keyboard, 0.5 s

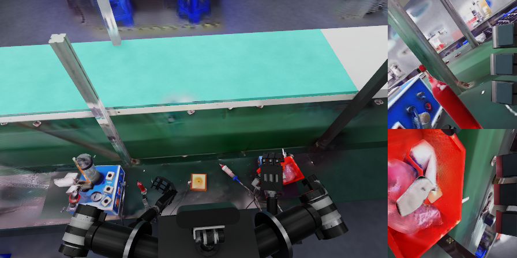R 386 1188 526, 38 82 42, -58 57 -58, 56, tips -108 -61 134, -119 -124 135, -94 -143 136, -70 -161 128. L -266 1291 427, -83 1 56, 56 0 83, 56, tips -111 61 134, -117 124 136, -93 143 134, -69 162 127. Camera 1380, -1 84 55, 100 1 0

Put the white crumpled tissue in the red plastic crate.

R> a5 r2 q1 x1 L> x1
